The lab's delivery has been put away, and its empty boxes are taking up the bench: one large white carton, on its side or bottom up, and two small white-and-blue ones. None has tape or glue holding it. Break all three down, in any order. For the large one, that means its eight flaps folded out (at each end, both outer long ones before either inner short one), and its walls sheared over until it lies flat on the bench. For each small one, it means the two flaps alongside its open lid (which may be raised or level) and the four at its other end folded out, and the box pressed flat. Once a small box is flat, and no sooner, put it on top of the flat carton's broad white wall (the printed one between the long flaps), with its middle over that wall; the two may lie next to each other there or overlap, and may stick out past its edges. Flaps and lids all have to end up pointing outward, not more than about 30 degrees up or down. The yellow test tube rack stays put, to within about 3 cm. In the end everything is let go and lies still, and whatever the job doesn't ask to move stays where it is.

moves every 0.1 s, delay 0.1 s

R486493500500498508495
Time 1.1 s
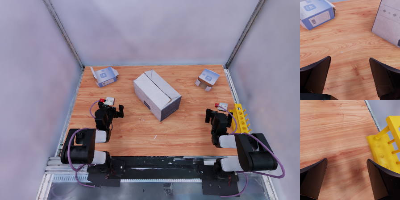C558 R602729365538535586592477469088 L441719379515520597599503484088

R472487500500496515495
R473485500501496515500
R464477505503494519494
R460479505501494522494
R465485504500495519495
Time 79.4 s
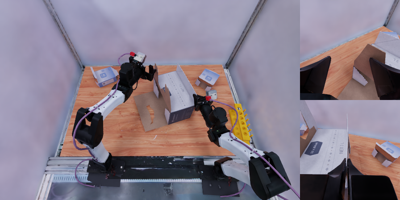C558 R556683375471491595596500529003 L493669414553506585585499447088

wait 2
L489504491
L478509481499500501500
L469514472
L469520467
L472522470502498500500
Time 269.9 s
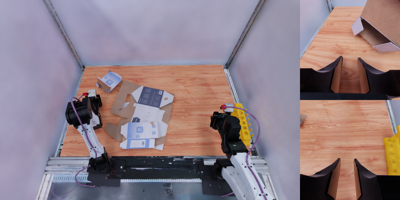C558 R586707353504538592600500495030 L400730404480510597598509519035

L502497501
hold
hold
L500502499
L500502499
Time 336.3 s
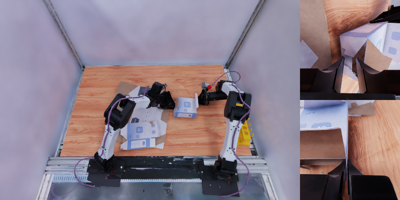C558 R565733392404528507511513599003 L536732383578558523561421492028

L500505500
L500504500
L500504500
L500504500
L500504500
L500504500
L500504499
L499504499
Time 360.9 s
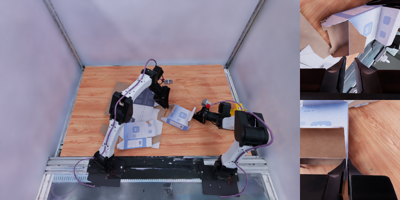C558 R560733367414528543548512587003 L521715372563573472564431466020

R496495496500497503499 L505508491493499500480
R498495499502497502499 L505508491493499500489
R499495501503498501499 L505509491493500500500
R500495503503499500499 L504509492494500500500
R501495504504499500499 L502509494496500501500
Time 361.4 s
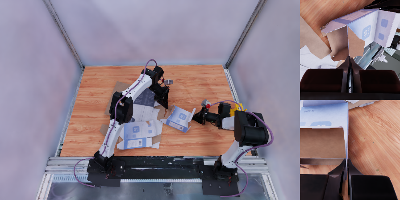C558 R558733364413527541546517587003 L522715371563571470564430468000

R501495504504499500499 L500506497
R501495504504499500499
R501495504504499500499 L500498502
R501495504504500499499 L499498501
R501496505503500499499 L499498501
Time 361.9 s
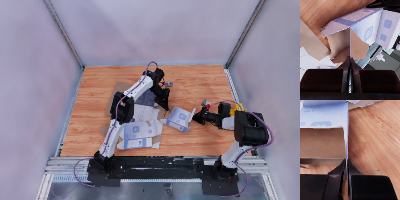C558 R558733364412526540545517588003 L523717369563571468565429471000

R501496505503500499499
R501496504503500499499 L499498500
R501496504 L499498501
R501496504 L499498501
R501497504 L499498500
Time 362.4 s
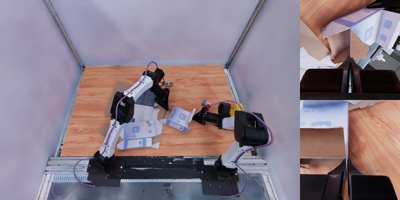C558 R558732364412526540545515588003 L523718369563571468565429471000

R501498504 L499498500
R501499503 L499498501
R501500502 L499498501
L500498501
L500498501
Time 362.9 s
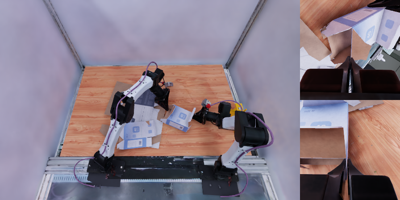C558 R558731365412526540545514588003 L523718369563571468565429471000

L500498501
L496495502501501501519
L493492504502500502519
L490489506502501503536
L488488507503501504521
L486489508504501505533
L483495508502500507521
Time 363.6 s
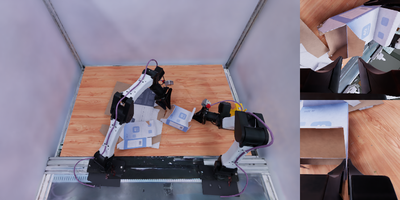C558 R558731365412526541545514588003 L522713370563571469564430469039

L496501501502500510519
L509502496503500511506
L519507492503500512500
L515511490500500511500
L512518490498499509500
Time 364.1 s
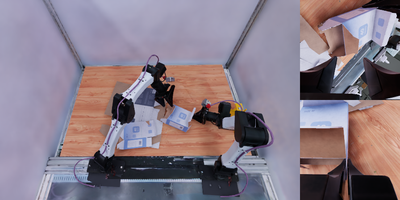C558 R558731365412526541545513588003 L524709371559576473567435464061

L504523495497498508500
L502525498498497506500
L501523501499497505500
L502521503500497504500
L504513504502498502500
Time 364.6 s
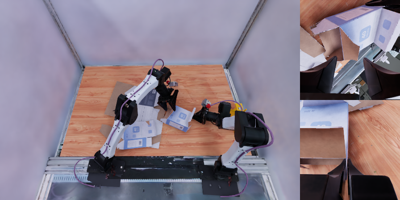C558 R558731365412526541545513588003 L527714367554578470571438467061

L506511503503499502500
L506512501502499502500
L506512499502499502500
L505512499
L503509500
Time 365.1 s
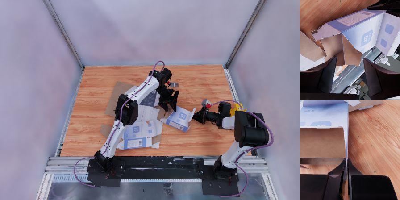C558 R558731365412526541545513588003 L528718367554578470571438467061

L503503502502499502500
L502501503503499501500
L501501502502499502500
L502501502
hold
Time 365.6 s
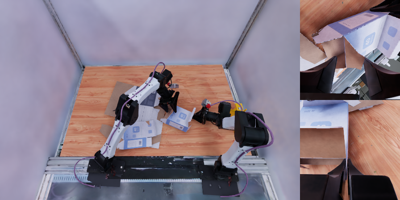C558 R558731365412526541545513588003 L529719367554579471572439467061

hold
hold
hold
L500498501
hold
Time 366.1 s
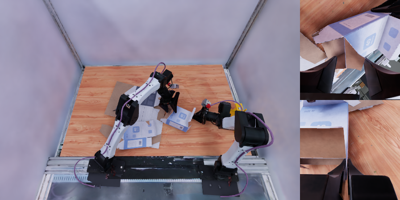C558 R558731365412526541545513588003 L529719367553580472573440466061

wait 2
L496502500
L493504501
L489501503499500498492
L485499504498501496492
L484496505497501493485
L483494508497501491490
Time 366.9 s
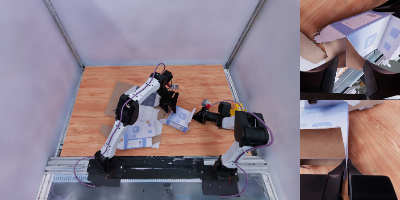C558 R558732365412526541545514588003 L528721367553580471573440467053

L485494506497501491493
L488496504497501490486
L492496500496502489487
L499492495497502490476
L504488494499502491485
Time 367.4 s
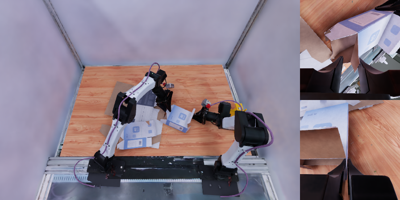C558 R558732365412526541545514588003 L523722370558575468569434471031

L504488494500502493489
L503488495500502494500
L501489496499501495482
L501490495499501495482
L501490495499501495489
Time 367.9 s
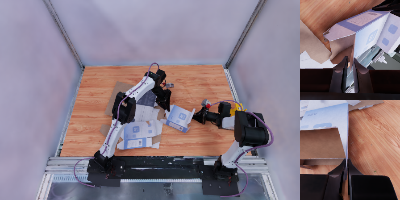C558 R559732365412526541545514588003 L524721370560573468567432470007

L500492496499501497500
L500492496499501497500
L500492496498501497500
L500492496498501497498
L500493496498501497498
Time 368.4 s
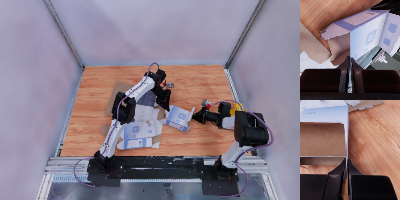C558 R558731365412525540545514588003 L524720369561573469566432470002

L501494496498501498498
L501495496
L501496497
L501496499
L501497499
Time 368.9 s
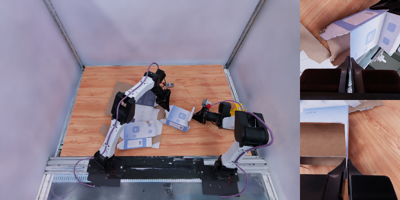C558 R558731365412525540544513589003 L524720369562572468566430471002

L501497499
L501497499
L501498499
L501498499
L501498499
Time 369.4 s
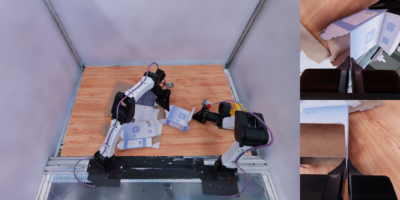C558 R558731365412525540544513589003 L524719369563571468565430471002

L501498499
hold
hold
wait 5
R500500500500501500525
R500500500500501500525
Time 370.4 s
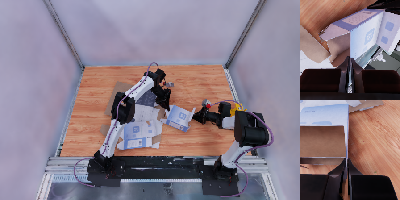C558 R558731365412525540544514589004 L524718369563571468564429471002

R500499500500500500522
R497496497501498502500 L498507504
R497496497501498503500 L497511506500497503498
R497496497501498503500 L497511506500497503498
R497496497501497502500 L497511506500497503498
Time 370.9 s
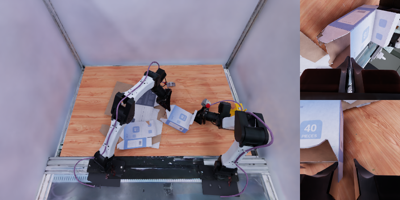C558 R559733366414528542547514587026 L525716368564569466562428469002

R508496491501497502500 L496511505499498503498
R520497486501498502500 L497511504499498503498
R530497481 L497511503500498503498
R536495480 L498510502500498503498
R513492473502490501500 L498510502
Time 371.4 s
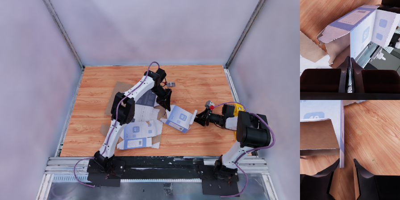C558 R565733363414527543548515586026 L525716368564570467563428470002

R491491464502482501500 L499505502
R473491456501478502500 L499502502
R469492454499479503500 L499502501
R472492458498482504500 L500501501
R481492471499487504500
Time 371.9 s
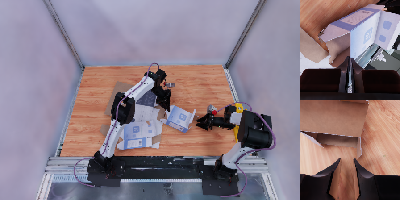C558 R565732353409529528533510594026 L525718368563571468564430470002

R485492478499490504500
R486493482498492504500
R486494482497492504500
R487495484497493504500
R489495486496494504500
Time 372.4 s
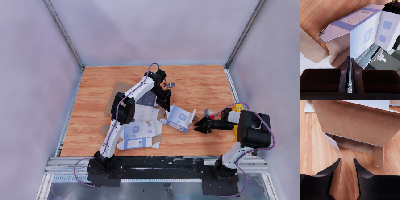C558 R560731346406528518521508598026 L525718368563571468564430470002

R491496487496495504500
R491495488496495504500
R491495488496495503500
R492495491496496503500
R494496493496497503500
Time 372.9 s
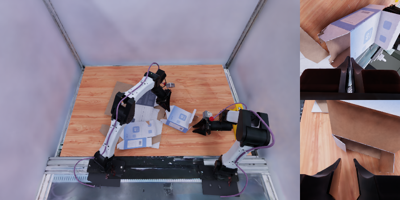C558 R558730343405527512515508599026 L525718368563571468564430470002

R496496495496498503500
R497497496496499503500
R497497496495499503500
R497497496495500502500
R497497497495500502500
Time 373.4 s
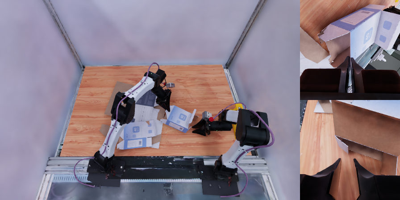C558 R557730342404527510513508599026 L525718368563571468564430470002

R497497497497500502500
R498497498497500502500
R499498499
hold
hold
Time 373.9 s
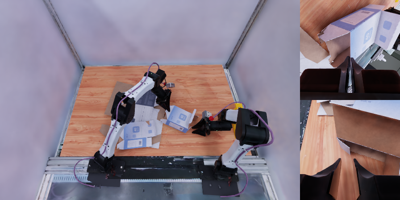C558 R556730341404525509512512598026 L525718368563571468564430470002

hold
hold
R494501500502496500500
R488501499503493501500
R483502499504490501500
R481501499505489501500
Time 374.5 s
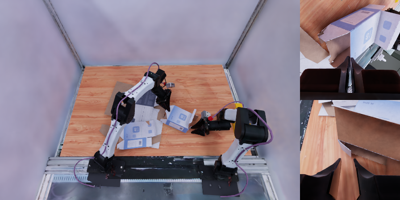C558 R554730341403524505508511599026 L525718368563571468564430470002

R481500499504491501500
R481499498503494502500
R482498498502496502500
R485498500502498502500
R487498500
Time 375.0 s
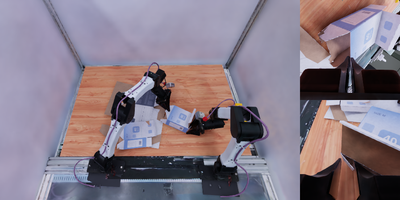C558 R547730340403523495496508600026 L524718369562571468565430470002

R490497500 L502499498
R493496499 L504499499
R496496500 L505498498
R499496498503500501490 L505498498
R501496496503499501489 L505498498
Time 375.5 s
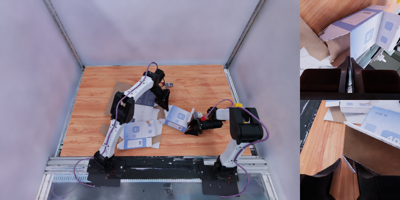C558 R545731340403522495497509600026 L523719369562572468566431471002

R501496495503499501492 L505498498
R502496494502501500491 L503498499
R504497495501504498491 L502498500
R504498496501504498494
R503497497501504498500
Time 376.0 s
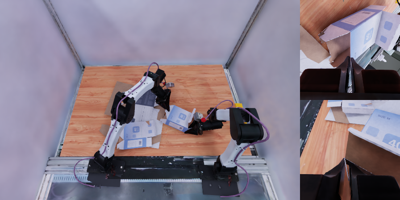C558 R545730338403522495497508600008 L524718369563571468564430470002

R502499500500509497500 L497500501
R501500501499514496500 L497501501
R501499501499519495500 L497501501
R501498508498522494500 L497501502
R501499512497524493500 L496502503
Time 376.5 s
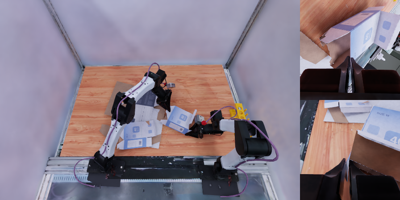C558 R545730335403524507509509599008 L525718367563570466563428470002

R501500514496525492500 L496502504
R501498515496526492493 L496502504
R502498515496527493493 L496502504
R503497514498521495500 L497502504
R503497512500515497500 L497502504
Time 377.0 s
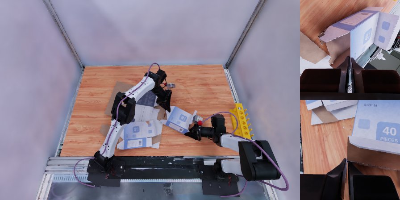C558 R545730336410535528534514593004 L525718367563570466563428470002

R503497510501509499500 L498501503
R503498508503507499498
R503498507504505499498
R502498506504504499498
R502498505504503499498
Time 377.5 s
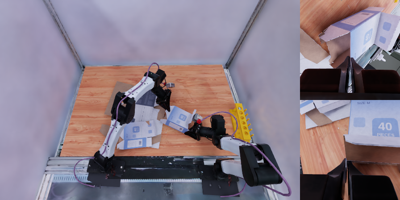C558 R545730338413537534541516590003 L525718368563570467564429470002

R501498504504502500498
R501497504504501500498
R501497503503501500498
R500497503
R500498503
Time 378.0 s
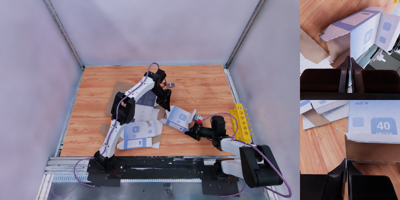C558 R546730338414536537544514589003 L525718368563571468564429471002

R500498502
R500498502 L499500498
R500498502 L499500498
R500498502 L499500498
R500498502 L499500498
R500499502
R500498502 L499500498
R500498501 L500500498
R500499501 L499500498
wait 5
R500499501501499500520
R500499501501499500520
R500500501500500500517 L501498499
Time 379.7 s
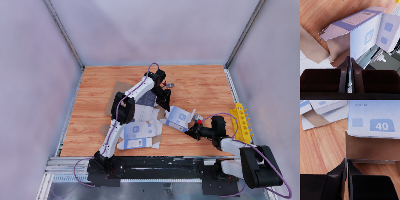C558 R545729339414535537544512589012 L524719368562571468565430470002

R500503498 L503495500
R500504497496501499500 L504495500
R501504497496501499500 L504495500
R501504497496501499500 L504495500
R510503493496501499500 L503495501
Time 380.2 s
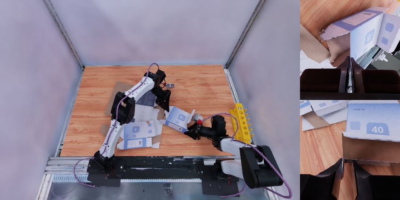C558 R545729339414534537543510590021 L524720368561572467565430469002

R516501491 L503495501
R520498489 L503495501
R513496491 L503495501
R508496489501494501500 L502496501
R506497489500492501500 L502497500
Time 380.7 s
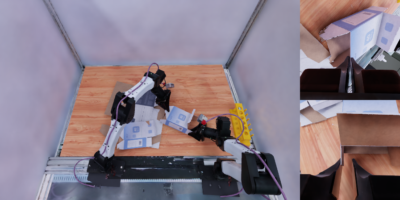C558 R551729338416536540547512588021 L524719368562572468565430470002

R507496489501492502500 L501498500
R506496489500492502500 L502498499
R504498487499492502500
R504498487499492502500
R504497487499492502500
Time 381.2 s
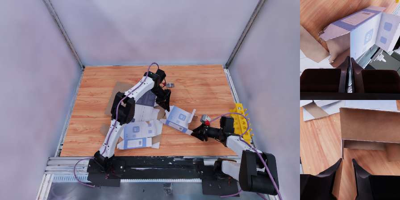C558 R555728337414536536542510590021 L524719368562571468565430471002

R501498487499493503500
R498498488499494503500
R496499488499495503500
R495498491499496503500
R496497494499498503500
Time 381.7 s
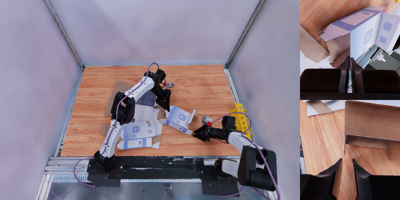C558 R557728335413537532538510592021 L524718368563571467565430471002

R496497495498498503500
R497497496498499503500
R498498498
R498499499
hold
